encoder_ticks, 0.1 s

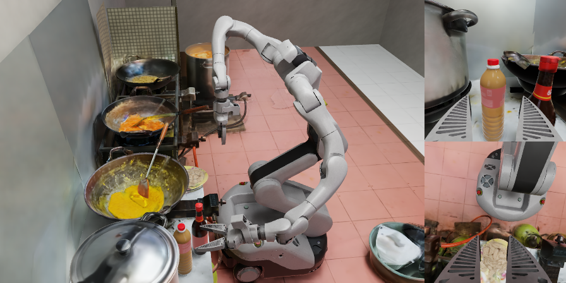R joints 70 -41 -136 -135 -8 11 56, 305 -105 244, -1 0 -100, -15 99 0, 59. L joints 84 41 -24 -75 -42 -15 -40, 471 533 196, 94 -21 -26, -22 -98 0, 104. Camera 534 1568 1382, -9 -82 -56, -99 11 0
2847,1587,499,512,1963,2177,2683,59,3002,2510,1774,1190,1565,1876,1592,104

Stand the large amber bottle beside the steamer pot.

2847,1587,499,512,1963,2177,2683,60,2974,2522,1782,1223,1564,1876,1568,105
